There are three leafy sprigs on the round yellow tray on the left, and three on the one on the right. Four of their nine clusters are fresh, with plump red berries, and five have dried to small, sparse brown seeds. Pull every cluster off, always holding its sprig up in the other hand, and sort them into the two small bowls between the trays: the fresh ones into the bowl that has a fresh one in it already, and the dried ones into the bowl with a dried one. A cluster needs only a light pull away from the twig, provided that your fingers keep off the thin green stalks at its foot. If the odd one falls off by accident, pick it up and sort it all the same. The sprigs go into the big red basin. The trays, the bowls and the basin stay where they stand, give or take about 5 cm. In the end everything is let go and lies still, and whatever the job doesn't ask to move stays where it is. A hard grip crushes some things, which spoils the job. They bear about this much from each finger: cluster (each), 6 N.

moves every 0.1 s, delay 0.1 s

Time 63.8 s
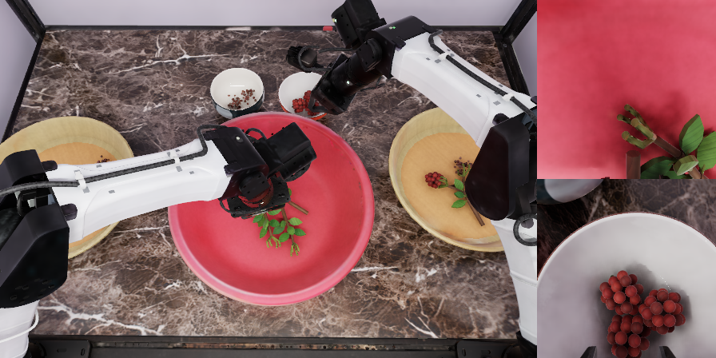C564 R523659374458588522549502587037 L496668321508597522596487525030

R530433476498508499500 L494428496507508500500
R555467454493512496500 L487417495512514500500
R570475450496514497500 L484412496516519499500
R575478453501516499495 L479424498519523500500
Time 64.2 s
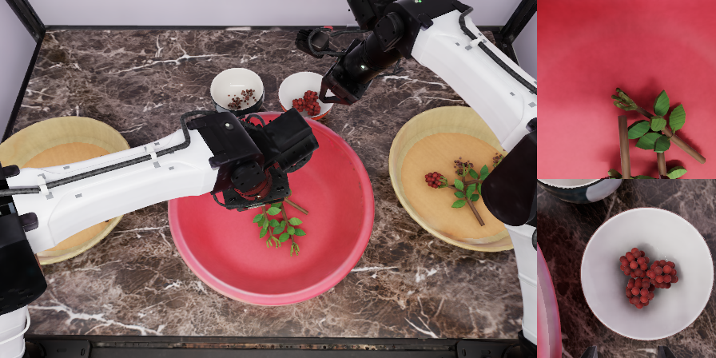C564 R530648364463591517553505585037 L496653320511596528598485516030

R574475468508517502495 L475441499521526502500
R570480475510517502493 L474459500521527505500
R568488472509515501500 L480466504523528504500
R568493469507516500500 L485464507524528501506
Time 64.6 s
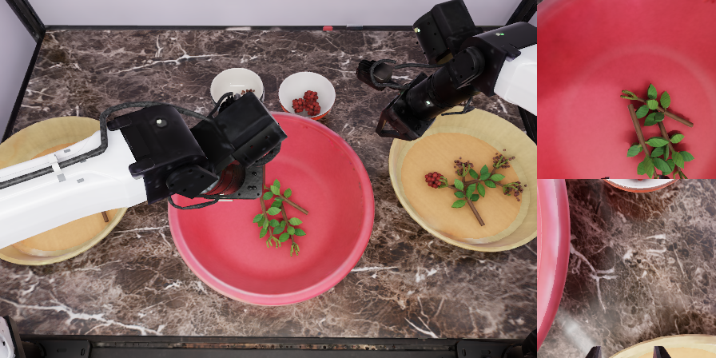C564 R556647344469593519566506575030 L487636318519589541598486485030

R568496467506516500500 L487460509524528499506
R567500467505518499500 L489457511524526498510
R566504467505519498500 L491457512523524497507
R559508471504518497500 L492464512520521497509
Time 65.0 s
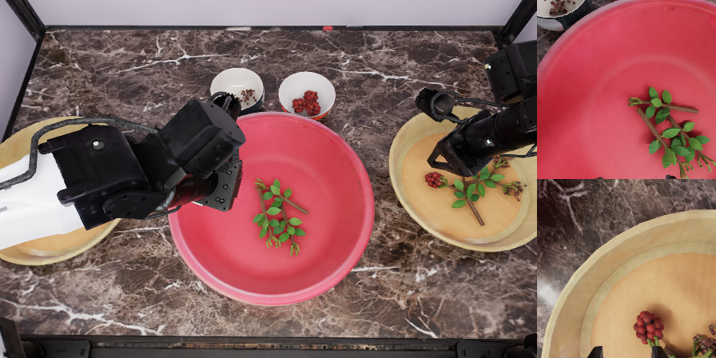C564 R578649330475594523578506562030 L482628317531580551590492458041

R554510474503518496500 L493469510517519498505
R544508482503515496500 L497473508513516497505
R537507486503513497500 L499475506511514497500
R527502493504509498500 L501479504508511496500
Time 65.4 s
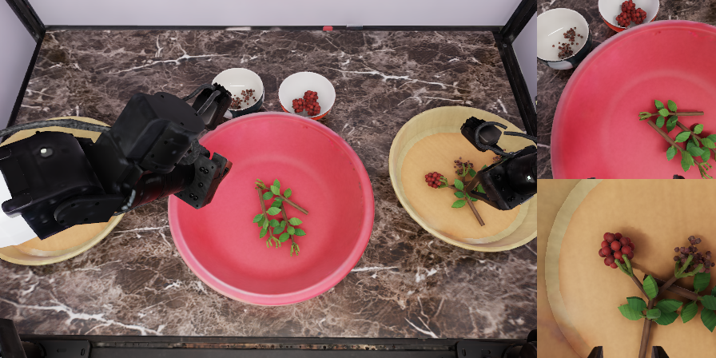C564 R592654320482595525588504548030 L479623319539573556582500443047

R520499497504507498500 L501482503507508496500
R512496503505504498500 L502485503505505496500
R507495505505502498500 L502487503503504496500
R505494506505501499500 L503487503502502495500
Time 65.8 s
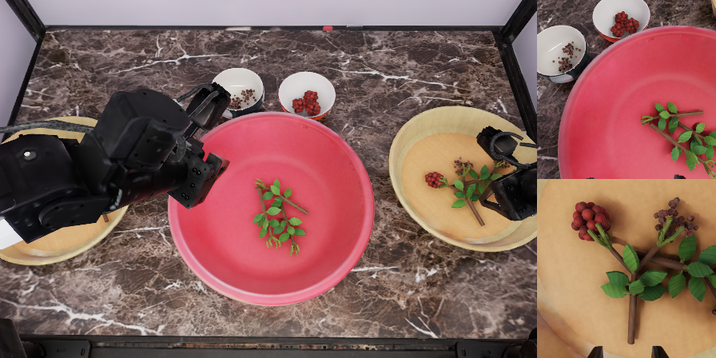C564 R596656317485596525590503543030 L479621319542571556579503438047

R505494506504501499500 L502487503501501495500
R505494506504501499500 L502487503501501495500
R505494506504501499500 L502488503501501495500
R504494505504501499500 L502490502501501496500
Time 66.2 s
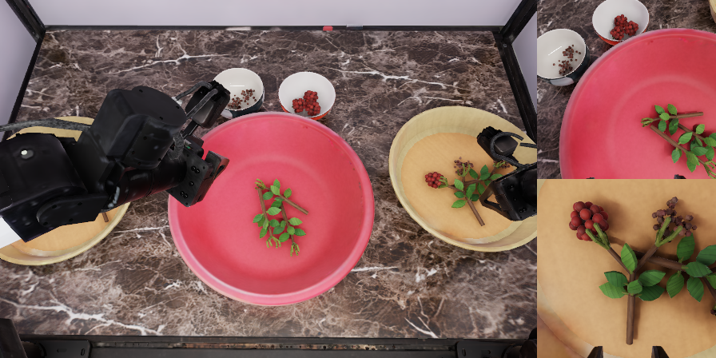C564 R596656318485595526590503543030 L479621320543571556579502438047

R503495504503501500500 L502492501
R501497503 L502495501
L501497501
L501497501
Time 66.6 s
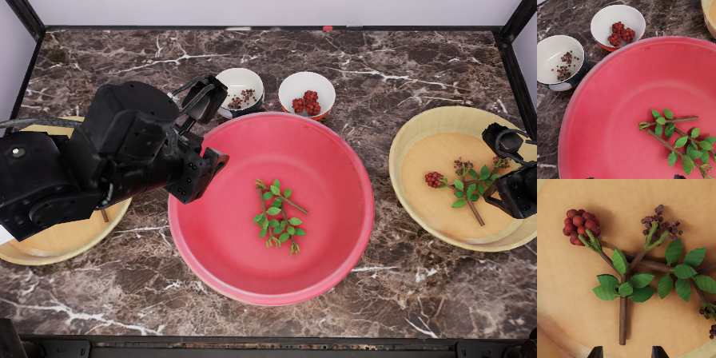C564 R597654319486595529591501542030 L479619320545569556578500437047

L501497501
L501497501
L501498501
hold
hold
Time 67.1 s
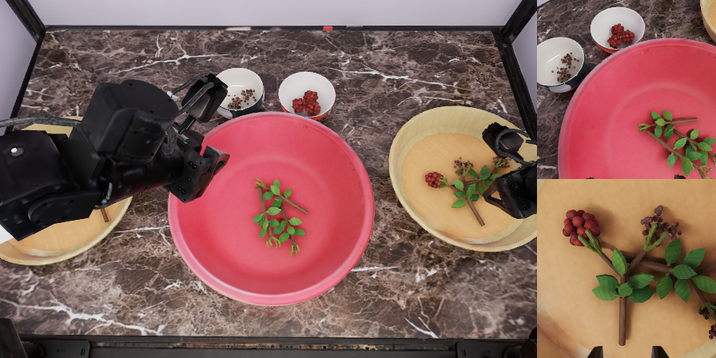C564 R597654319486595529591501542030 L479618320546569557578500437047

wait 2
R500504503502500500500
R500509505503501500500
R499521503503501500500
R499534498501502500500
R499538496
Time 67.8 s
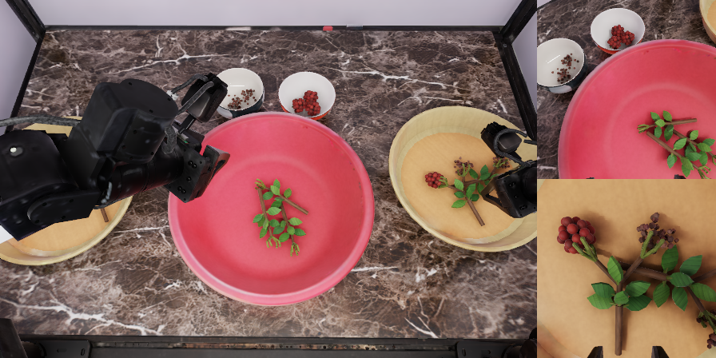C564 R597658319486594531591500542030 L479618320546569557578500437047

R500535499
R501524500501503500500
R501518498500502500500
R501511497
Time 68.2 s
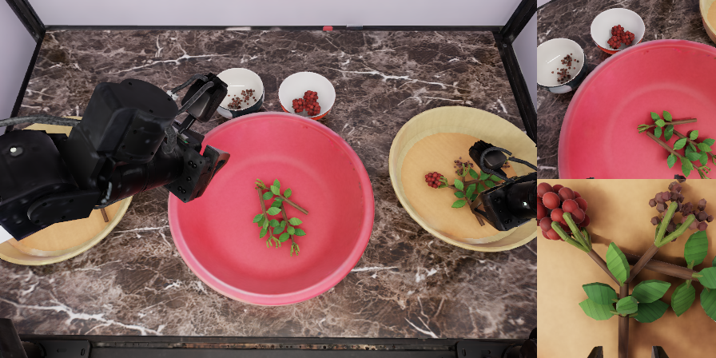C564 R597667318486594530591501542030 L479618320546569557578500437047

R500507497
R500505497
R500505496
R501505495
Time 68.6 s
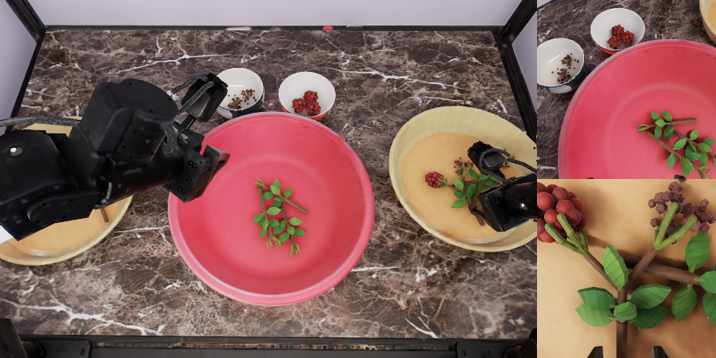C564 R597668318486594531591500541030 L479618320546569557578500437047

R501505495
R500505495
R500503497
hold
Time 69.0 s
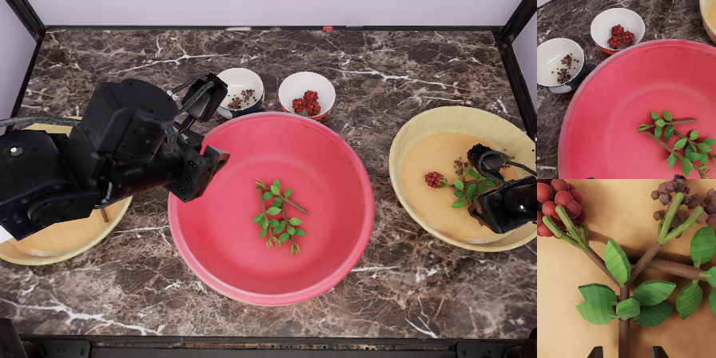C564 R597669317486594530591501541030 L479618320546569557578500437047

hold
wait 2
R500502500
R500504500
R500507500
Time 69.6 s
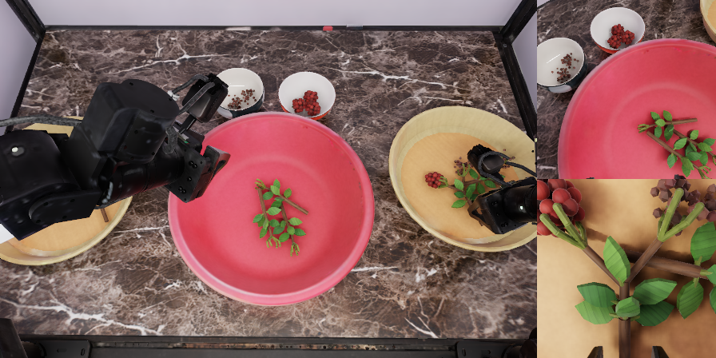C564 R597669317486594530592501540030 L479618320546569556578500437047

R500508500
R500507501
R500507502
R500507502
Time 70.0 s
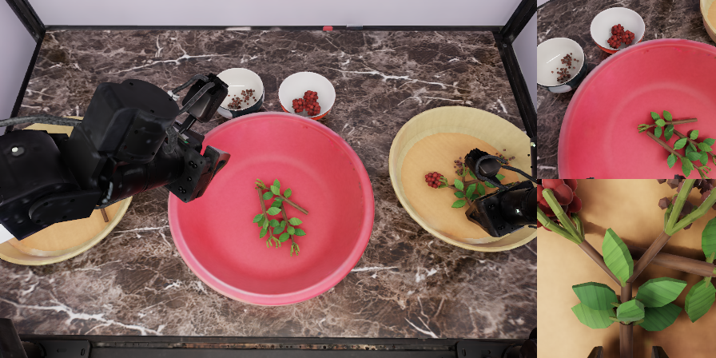C564 R597672317486595529592502540030 L479618320546569556578500437047

R500506502
R500500500500500500500
hold
R500499500
R500498499
R500497499
R500497499
R500496498
R500496498
R500495498
R500494498
R500494498500500500470
R500494498500500500470
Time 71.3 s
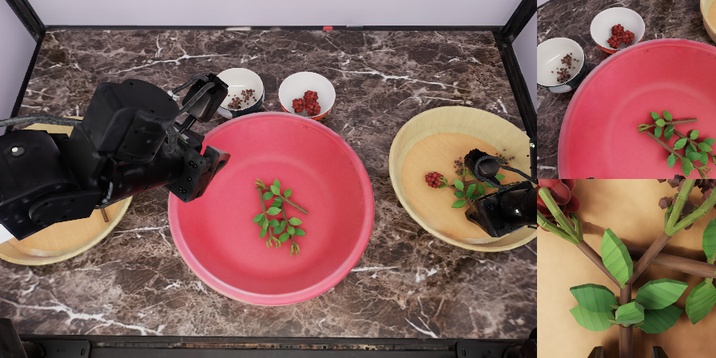C564 R597672317486595529592501540023 L479618320546569556578500437047

R500494498500500500484
R500494499500500500495
R500495499500500500495
R500496501500500500495
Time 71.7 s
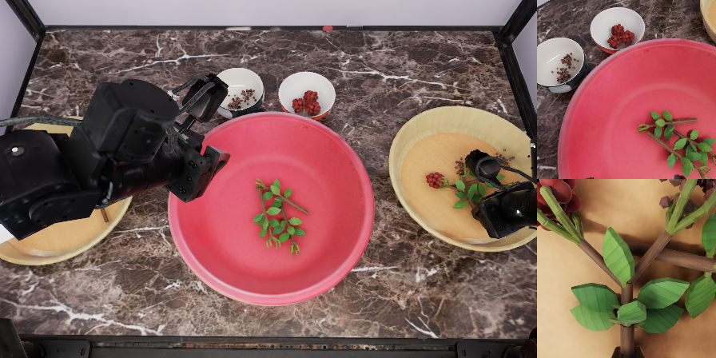C564 R597672316486595528592501540006 L479618320546569556578500437047

R500489502501500500495
R500481503
R500465505503497501495
R500452506504495502495
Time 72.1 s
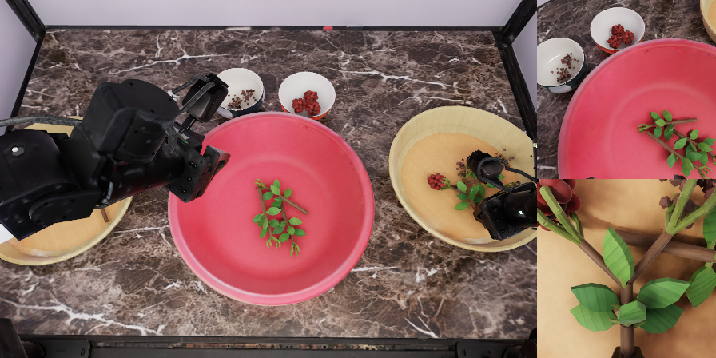C564 R597668315486595528592501540006 L479618320546569556578500437047

R493443505505483505495
R485439501505472509495
R470456497505461512495
R456473495506455515495
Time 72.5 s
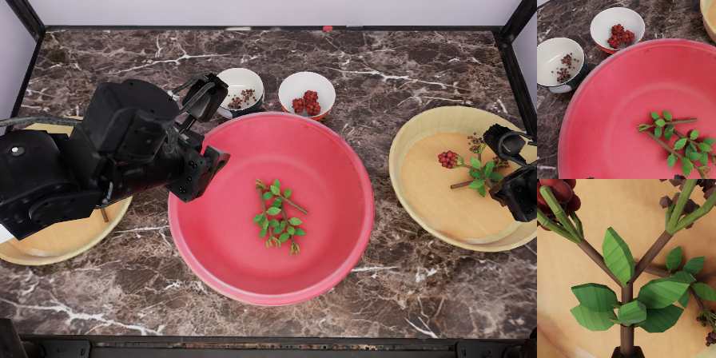C564 R596649320478592534584500554006 L479618320546569556578500437047

R444490494506451516495
R439497497507450517495
R436495502509449518495 L508501499500504500500
R437492504512450519495 L517502499501509500500
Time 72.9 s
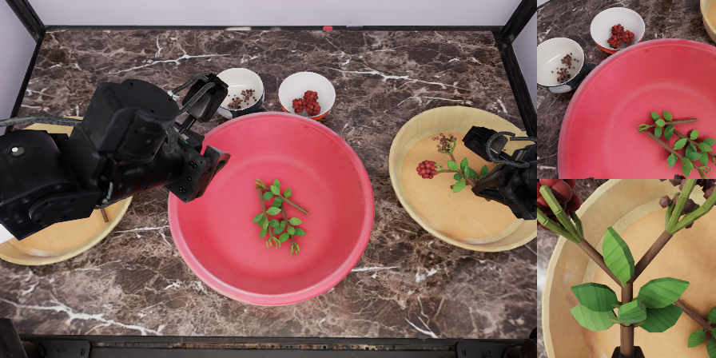C564 R584648318458588523558506581006 L479618320546569556578500437047

R438490504513451520495 L535504498501519499500
R438490503513451520495 L550504497502528498500
R439491502512452520495 L567503495503538496500
R441491500511453520495 L577502493503544495500
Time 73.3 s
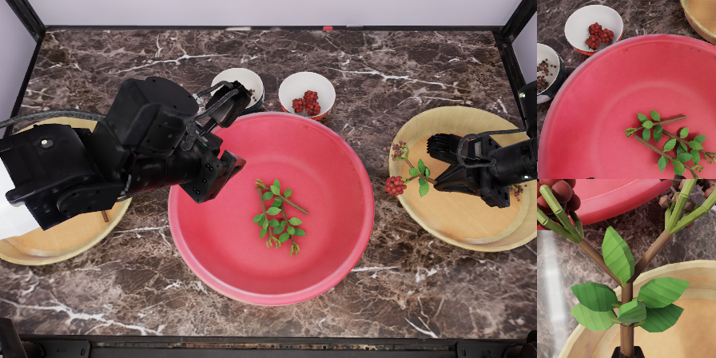C564 R568648320440580507516503599006 L487622320552571548568500427047

R447491498510457519495 L576500492503545495500
R452491496508461518495 L571498490504543494500
R462491494506469516495 L555496488503536494500
R470492493503476514495 L542496486503530495500
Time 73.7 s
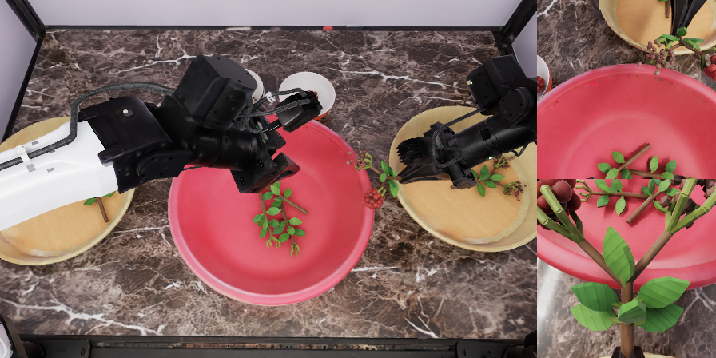C564 R553647323432572486472491596006 L511625321569569522532498405047

R476493492502480513495 L531496486502524496500
R477494492500482512495 L525498486501521498500
R481495493499487510495 L516501486500516500500
R486496492498491508495 L509502486499511500500
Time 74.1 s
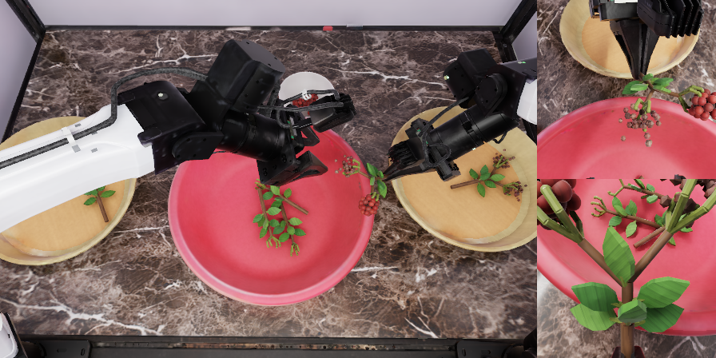C564 R548647323431569478457486589006 L520624320575565511515500401047

R491495492497495507495 L503503486498507501500
R492495494497497507495 L502502488498506501500
R492495495497498507495 L502501489498505501500
R492495496496498506495 L502501489499505500500
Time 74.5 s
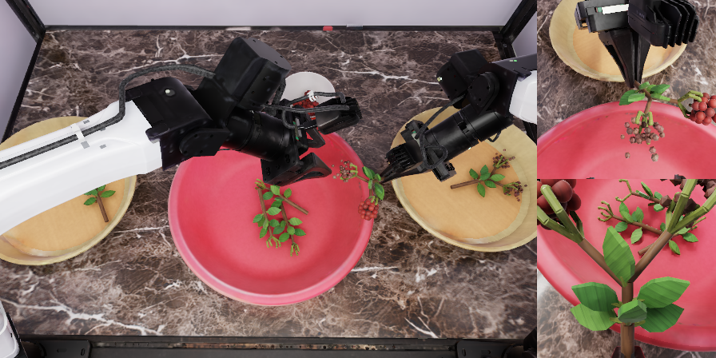C564 R547647322431568476455485588006 L520624320575566509512500401047

R493496496496499505495 L502501491499504500500
R495498497497499504495 L502502493
R497499497498500502495 L500502496
R499499498 L499502499
